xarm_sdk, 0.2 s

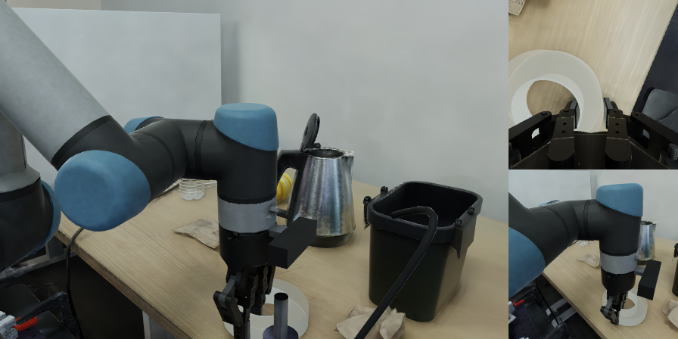R 313 -262 26, 0 0 -100, -97 -26 0, 27. Camera -51 -628 416, 68 67 -30, 70 -72 0
arm.set_servo_cartesian([313.1, -261.7, 26.0, -179.9, 0.0, -74.8])
arm.set_gripper_position(275)

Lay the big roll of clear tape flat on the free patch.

arm.set_servo_cartesian([313.0, -261.7, 25.8, -179.9, 0.1, -74.9])
arm.set_gripper_position(0)
